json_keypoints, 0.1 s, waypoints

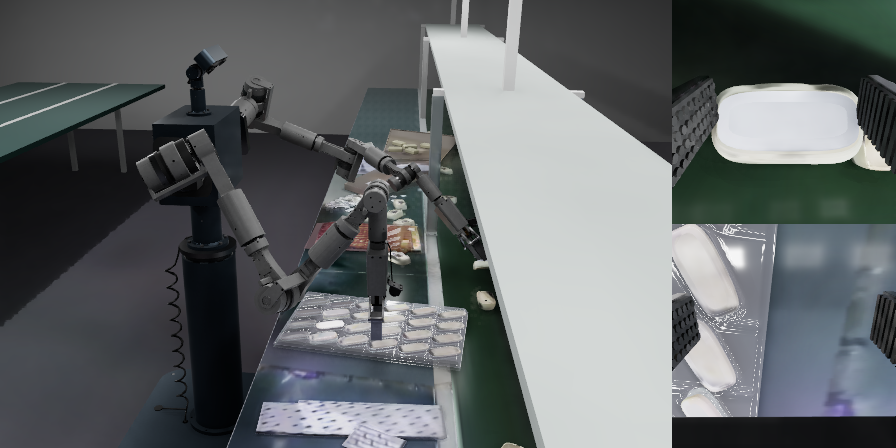R 461 -419 87, 2 -3 -100, 0 -100 3, 81. L 745 59 73, 63 -33 -70, 4 -89 46, 67. Camera 504 -1776 834, -9 93 -34, 99 10 0
{"right": {"points": [458.4, -415.4, 207.1, 461.1, -368.2, 85.9, 460.8, -468.8, 88.4]}, "left": {"points": [668.8, 98.4, 157.2, 746.5, 19.8, 93.2, 742.8, 97.2, 53.2]}}

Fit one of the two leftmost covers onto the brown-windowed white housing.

{"right": {"points": [458.1, -415.5, 207.1, 461.1, -368.2, 85.9, 460.8, -468.8, 88.4]}, "left": {"points": [659.4, 100.1, 170.5, 732.3, 5.0, 128.4, 741.1, 70.2, 78.0]}}
